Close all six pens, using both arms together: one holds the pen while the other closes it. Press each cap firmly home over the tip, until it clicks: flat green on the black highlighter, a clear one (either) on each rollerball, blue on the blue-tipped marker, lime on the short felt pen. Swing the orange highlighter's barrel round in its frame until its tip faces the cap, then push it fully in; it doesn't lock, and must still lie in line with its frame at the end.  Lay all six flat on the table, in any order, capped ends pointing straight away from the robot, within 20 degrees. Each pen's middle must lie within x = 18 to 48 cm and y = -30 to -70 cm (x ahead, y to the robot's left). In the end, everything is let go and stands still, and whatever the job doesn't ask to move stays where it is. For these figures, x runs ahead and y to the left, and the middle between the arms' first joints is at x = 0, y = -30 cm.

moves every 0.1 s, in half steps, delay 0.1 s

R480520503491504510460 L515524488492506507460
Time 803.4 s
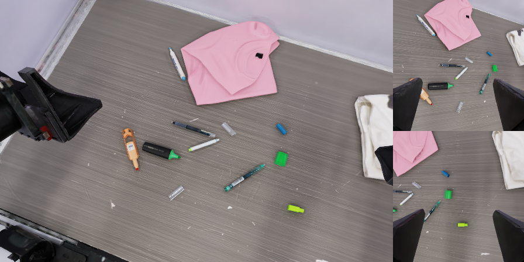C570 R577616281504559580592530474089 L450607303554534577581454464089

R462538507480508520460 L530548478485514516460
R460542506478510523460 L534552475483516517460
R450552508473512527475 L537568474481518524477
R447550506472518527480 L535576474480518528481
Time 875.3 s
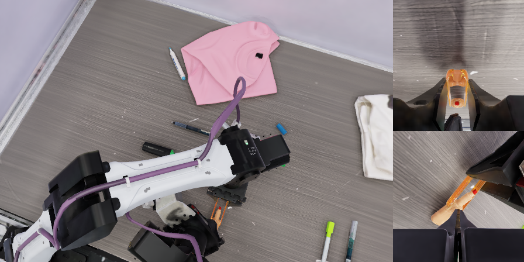C570 R504677260518576563577449539000 L512683274501600501595499468025

R482508445503504503500 L492522507
R491506457504506501500 L489516506
R501512472504506501500 L489514506
R505518483504506501500 L489514506
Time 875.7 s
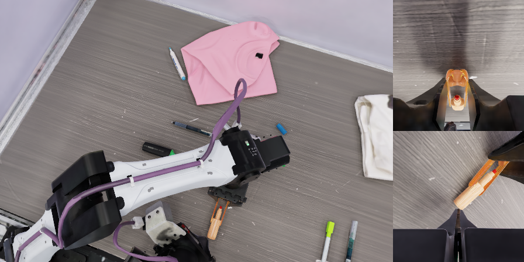C570 R500678252516576562577451540000 L512685275501600501595499468025

R507522489504506499500 L489514506
R499522492506504500500 L489512504
R494518496507502502500 L492508503
R492516496507502502500 L496504501
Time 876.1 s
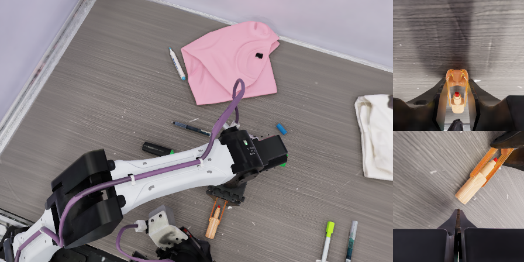C570 R501682250519577561577450539000 L511686275500600500595500468025

R493514498508502504500
R493516498508502504500
R493510498508500504500
R494504500507500502500
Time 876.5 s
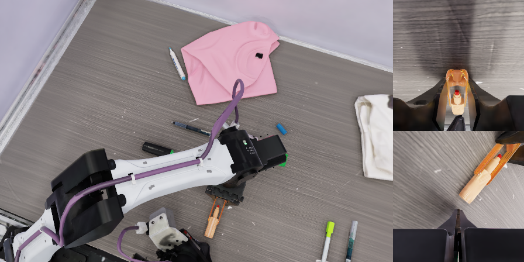C570 R501684249519577561578450539000 L511687275500600500594500467025

R492500501507500502500
R494500500507500502500
R494500500507502502500
R494498502507502502500
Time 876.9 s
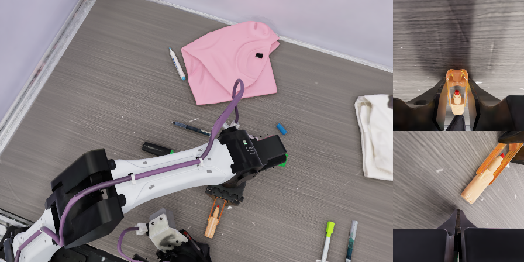C570 R501685249519577561578450539000 L511687275500600500594500467025

R496498501507502502500
hold
hold
hold
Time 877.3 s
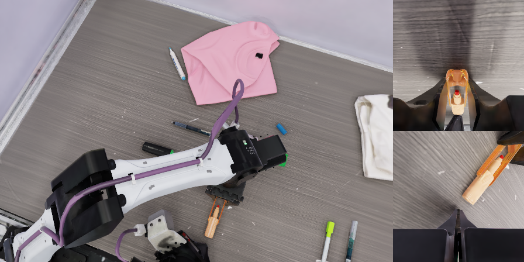C570 R500684249518575563578450537000 L511687275500600500594500467025

hold
hold
R503500509
R507500521
R511500530
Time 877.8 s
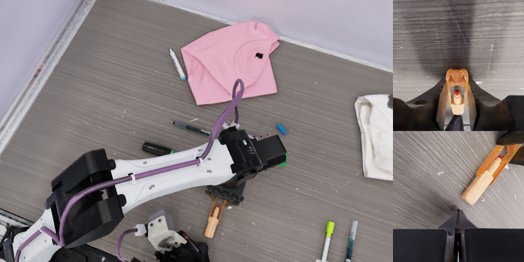C570 R500684250518575564579450536000 L511687275500600500594500467025

R513500536
R517500541
R516500539
R514502540497494497500
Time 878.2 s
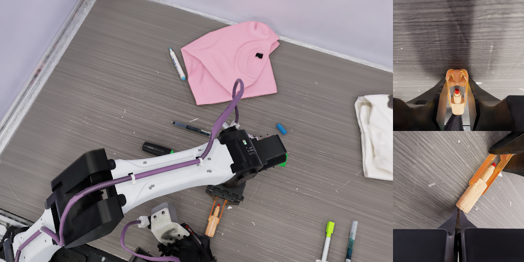C570 R501684254519574565579450535000 L511687276500600500594500467025

R515502541496496499500
R512504540496496499500
R511504536496496499500
R509504531495496498500
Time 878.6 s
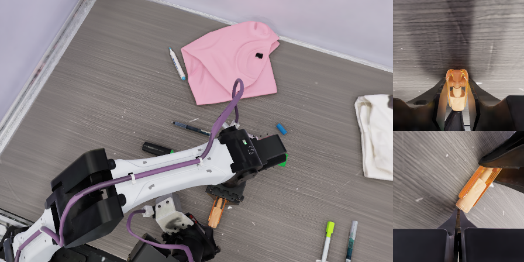C570 R503684259519574565579450534000 L511687276500600500594500467025

R506502523496494499500
R504500524
R503498525
R504498528
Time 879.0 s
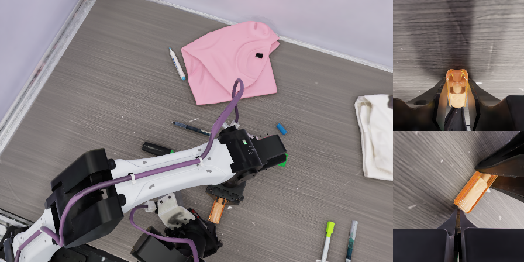C570 R504685260519574564578449536000 L511687276500600500594500467025

R505498532
R505496532
R504496528
R501494527 L497500497
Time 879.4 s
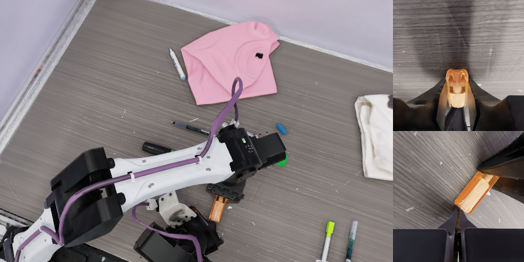C570 R505685261518576563578450538000 L512687277501600501595499468025

R501494525 L497500497
R501494525 L495500498
R501494525 L497500497
R500492523 L497500497
